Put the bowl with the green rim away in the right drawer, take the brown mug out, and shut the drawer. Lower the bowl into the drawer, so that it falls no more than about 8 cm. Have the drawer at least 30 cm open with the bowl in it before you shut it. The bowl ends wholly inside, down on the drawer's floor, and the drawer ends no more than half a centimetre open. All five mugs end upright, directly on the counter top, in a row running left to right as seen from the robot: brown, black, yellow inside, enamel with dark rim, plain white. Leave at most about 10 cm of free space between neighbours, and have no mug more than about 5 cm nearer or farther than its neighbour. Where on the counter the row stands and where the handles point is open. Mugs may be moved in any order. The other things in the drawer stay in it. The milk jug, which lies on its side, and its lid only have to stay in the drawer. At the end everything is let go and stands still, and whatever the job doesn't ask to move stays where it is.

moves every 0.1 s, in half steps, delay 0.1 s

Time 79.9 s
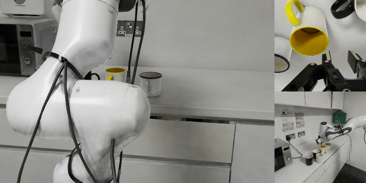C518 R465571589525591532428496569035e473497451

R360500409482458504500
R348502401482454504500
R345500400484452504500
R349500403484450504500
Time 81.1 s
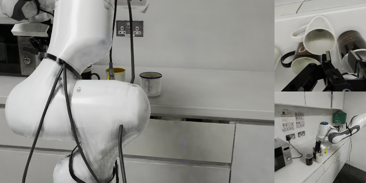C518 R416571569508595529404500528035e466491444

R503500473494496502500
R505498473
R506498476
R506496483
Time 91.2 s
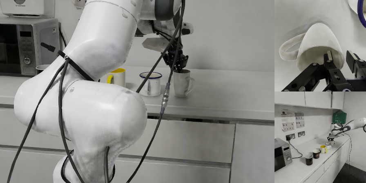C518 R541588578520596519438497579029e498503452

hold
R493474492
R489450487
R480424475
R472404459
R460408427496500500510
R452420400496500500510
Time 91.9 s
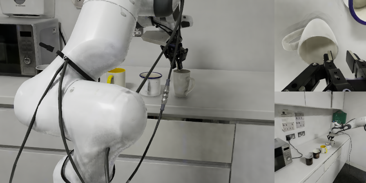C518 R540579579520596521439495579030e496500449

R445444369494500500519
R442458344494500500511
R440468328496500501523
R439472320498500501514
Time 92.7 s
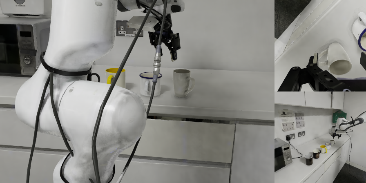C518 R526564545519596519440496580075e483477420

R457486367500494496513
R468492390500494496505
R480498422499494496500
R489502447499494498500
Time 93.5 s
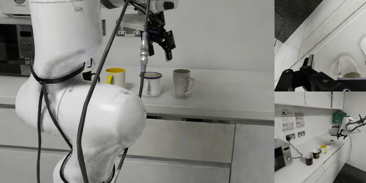C518 R520562529519596519440496580088e475471405

R497500480
R497498486
R495498493
R497498497
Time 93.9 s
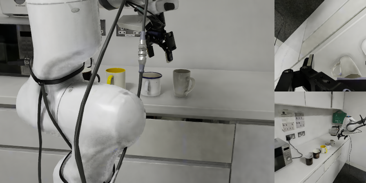C518 R520562527519596519439497579088e474471403

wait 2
R501502504
R501502504
R501502504
R501502504
R501502504
R501502504
R501502504
R501502504
R501502504
R501502504
R501500504
R501500504
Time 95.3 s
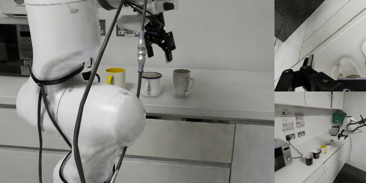C518 R520562526520596519438497579088e473471402

R501498504
R501498504
R501498504
hold
hold
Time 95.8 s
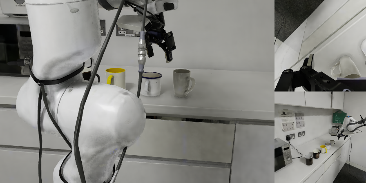C518 R520562526520596519438497579088e474471403

done
